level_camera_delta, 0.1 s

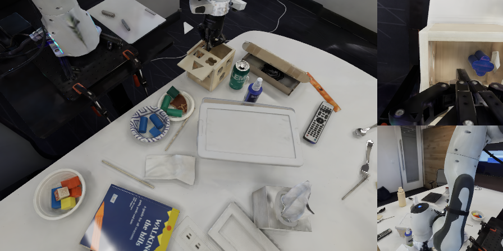R 87 592 648, -4 100 1, 76 4 -64, 0. Camera 728, 1 89 45, 100 -1 0

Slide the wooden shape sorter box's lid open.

R494502489499500497501
